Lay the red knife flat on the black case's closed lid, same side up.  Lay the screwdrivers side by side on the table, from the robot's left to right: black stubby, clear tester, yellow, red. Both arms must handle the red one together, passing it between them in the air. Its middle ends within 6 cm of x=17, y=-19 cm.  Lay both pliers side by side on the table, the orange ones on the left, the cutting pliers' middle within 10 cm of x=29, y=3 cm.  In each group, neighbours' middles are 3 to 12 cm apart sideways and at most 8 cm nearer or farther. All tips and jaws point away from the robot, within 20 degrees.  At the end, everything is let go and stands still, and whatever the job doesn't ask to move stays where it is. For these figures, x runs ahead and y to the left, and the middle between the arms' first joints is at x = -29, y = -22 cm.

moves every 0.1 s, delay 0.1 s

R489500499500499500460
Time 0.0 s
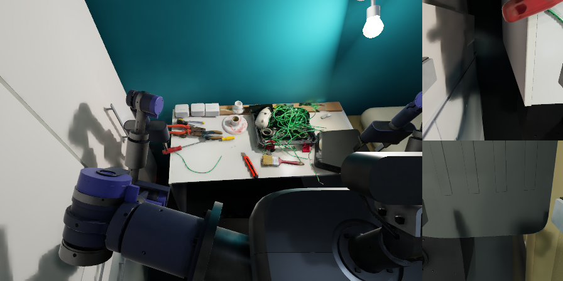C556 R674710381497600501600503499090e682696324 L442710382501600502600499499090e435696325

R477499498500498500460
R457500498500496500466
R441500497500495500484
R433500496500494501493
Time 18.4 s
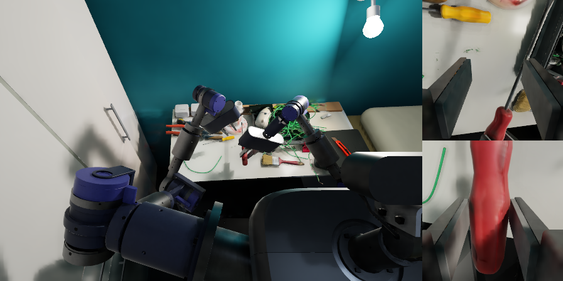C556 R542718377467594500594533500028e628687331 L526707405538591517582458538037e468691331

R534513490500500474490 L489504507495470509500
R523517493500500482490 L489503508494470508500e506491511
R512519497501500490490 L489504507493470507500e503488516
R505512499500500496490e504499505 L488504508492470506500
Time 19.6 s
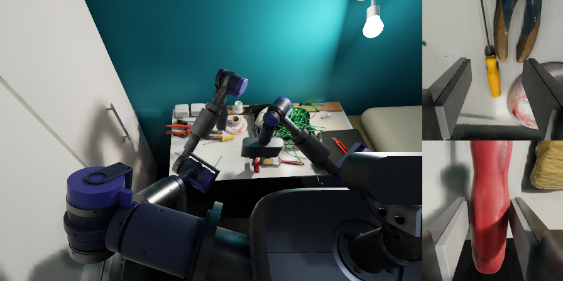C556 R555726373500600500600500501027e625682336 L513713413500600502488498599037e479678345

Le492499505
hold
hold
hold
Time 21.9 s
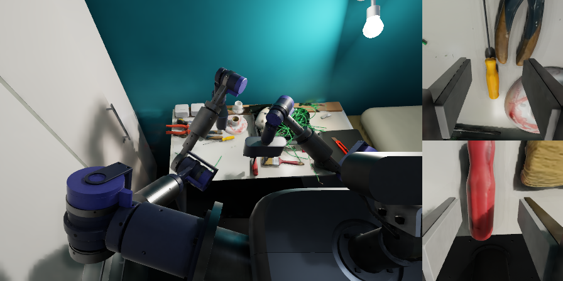C556 R559723374500600500600500501040e629682339 L512713413500600500485500599037e478677346

R559481509 L526511500
R564485509 L531512499
R563485509 L528511499
R560486509 L516505500e497496505
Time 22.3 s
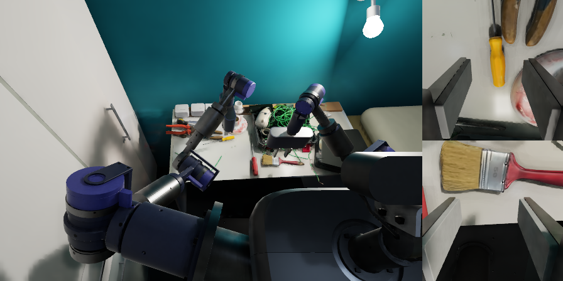C556 R579714377500600501600500500040e642684343 L520717413499600500485500599037e480676347

R557487509 L505501500e488498507
R542490506
R527494504
R513497502
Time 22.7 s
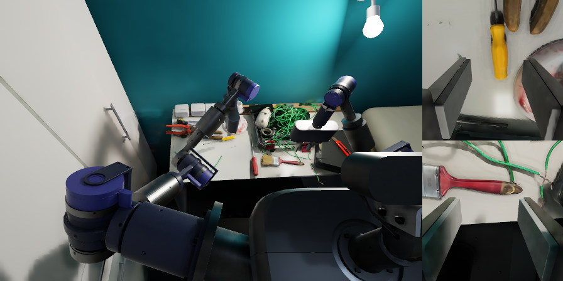C556 R603708381500600500600500499040e658685345 L524718413499600500485500599037e479674348

R504499501 Le494500503
Le494500503
hold
hold
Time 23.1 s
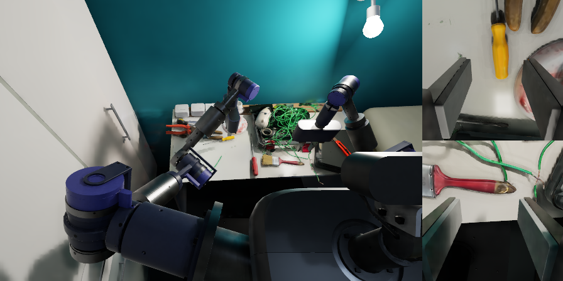C556 R605708381500600500600500500040e660685345 L524718413499600500485500599037e478674349

hold
L499509501500496500489
L499518503500491500489
L499525502500493500500
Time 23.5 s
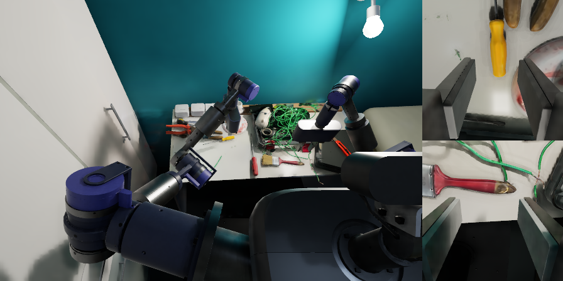C556 R605708381500600500600500500040e660685345 L525720413500600500481500598029e478674348

L499529501500496500500
L499523500
L500516499
L500513500
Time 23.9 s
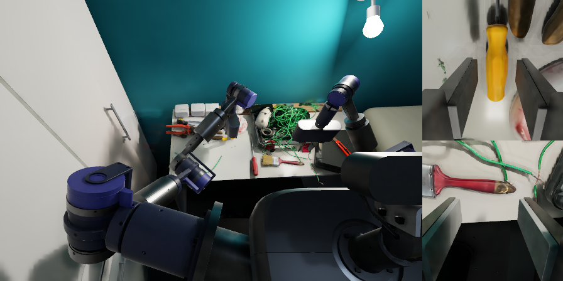C556 R605708381500600500600500500040e660685345 L525730414500600500475500597027e477677346

L500513500
L500508500500500500473e494501501
L500502500500500500473e494500502
L499500500500500500481
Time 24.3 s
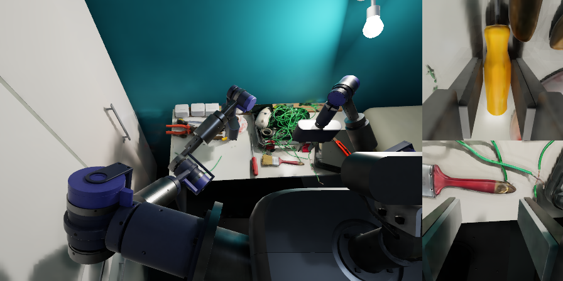C556 R605708381500600500600500500040e660685345 L525734414500600500475499597020e476678345

L500500500500500500481
L499500500500500500481
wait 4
L501489498
L501478497
L503464495500506500490
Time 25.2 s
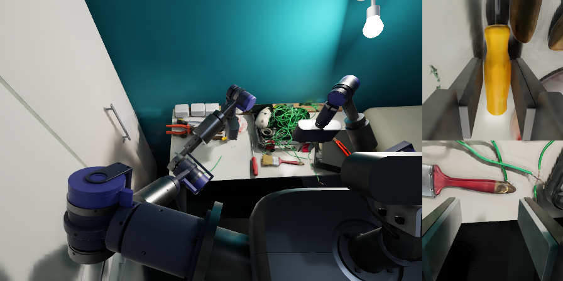C556 R605708381500600500600500500040e660685345 L524733414500600500475500597020e475678346

L505454493500513500490
L508469488501522500490
L510488483501529500490
L510498480500530500490
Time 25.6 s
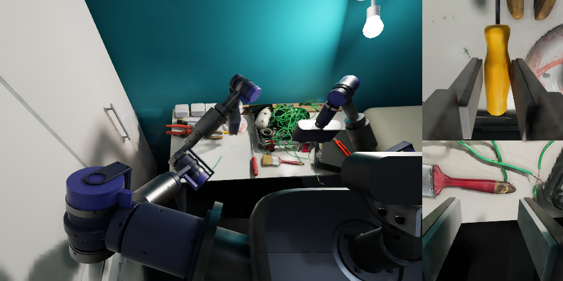C556 R605708381500600500600500500040e660685345 L527717410500600502500498600020e476675349

L510501481500530500490e489501503
L510502480500531500490e488500504
L509501481500530500490
L510501481500530500490
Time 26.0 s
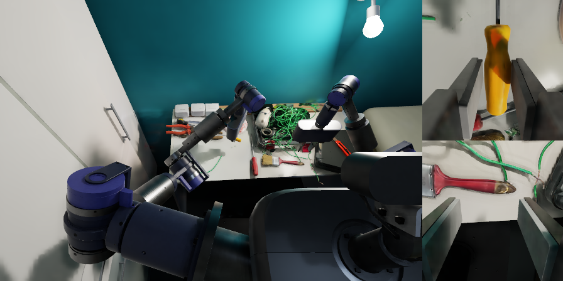C556 R605708381500600500600500500040e660685345 L531717402500600501540499592020e473676349

L510502481500530500490
L510502481500531500490
L511501481500531500490
L510502481500530501490
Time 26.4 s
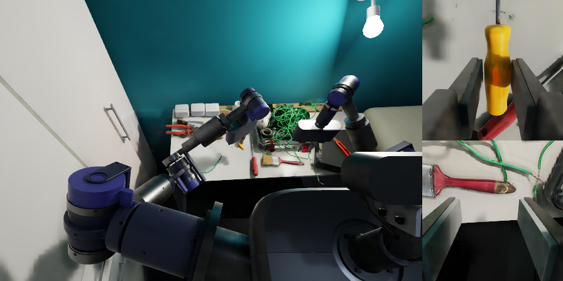C556 R605708381500600500600500500040e660685345 L536718392500600501581500558020e471676349

L510503481500530501490e494496505
L510507482500529500490e493497504
L509510482500529500490
L507515487500520500490
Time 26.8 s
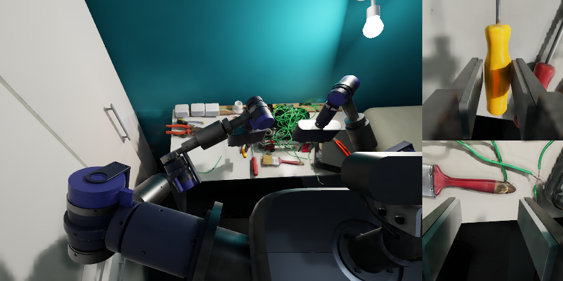C556 R605708381500600500600500500040e660685345 L540720384499600501599500517020e469676350

L504520492500512500490
L501513497500505500490
L500503499
hold
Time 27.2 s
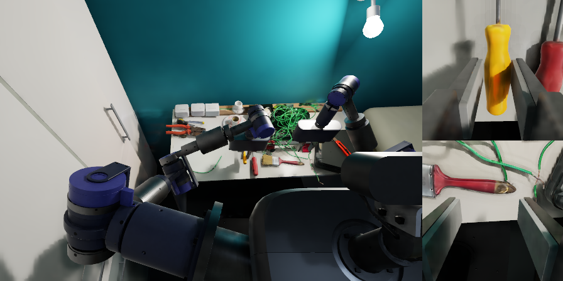C556 R605708381500600500600500500040e660685345 L542726381500600501600500501020e467677348

hold
L500511500
L500521500
L499520500
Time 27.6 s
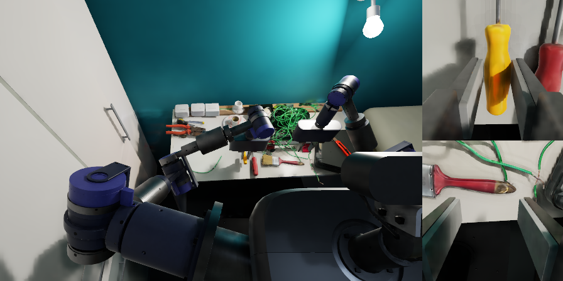C556 R605708381500600500600500500040e660685345 L542728381500600501600500501020e467678348

L499515500
L500508500500501500514
L500502500500501500513
L500500500500500500507
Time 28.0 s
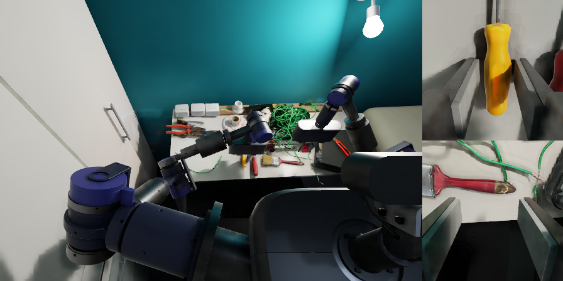C556 R605708381500600500600500500040e660685345 L542734381500600500600500500029e466679347

hold
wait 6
L499486500
L499472500
L485471517500488500500
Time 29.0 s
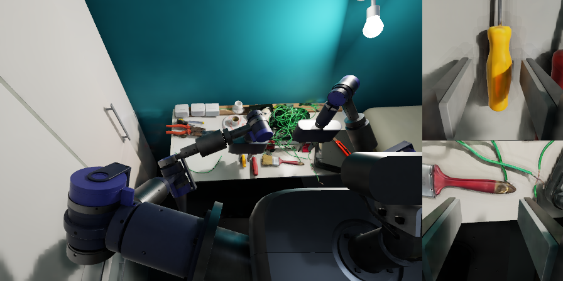C556 R605708381500600500600500500040e660685345 L541731381500600501600500501034e466678347

L471475533500477500500
L462483542500471500500
L459489544500469500500
L457491545500469500500
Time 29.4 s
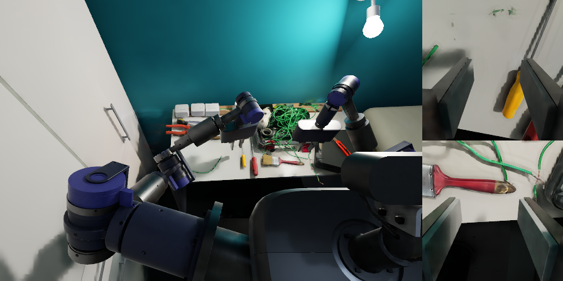C556 R605708381500600500600500500040e660685345 L530721394500600500594500534034e462675352

L457491546500469500500
L457492546500468500500
L458491545501468500500
L459491544501469500500e494489510
